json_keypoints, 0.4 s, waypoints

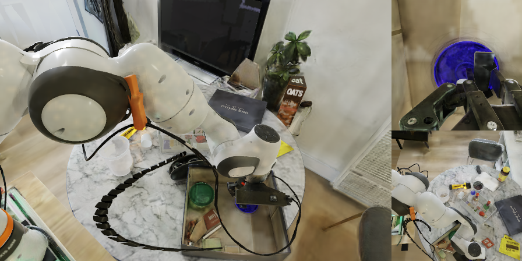R 546 -399 26, -1 0 -100, -55 84 0, 27. Camera 133 -465 742, 59 41 -70, 59 -81 3
{"arm": {"points": [547.3, -398.6, 145.9, 559.2, -418.8, 25.8, 533.4, -379.3, 25.9]}}

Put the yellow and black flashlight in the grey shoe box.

{"arm": {"points": [549.6, -400.9, 149.3, 564.1, -423.5, 29.2, 534.3, -378.0, 29.4]}}
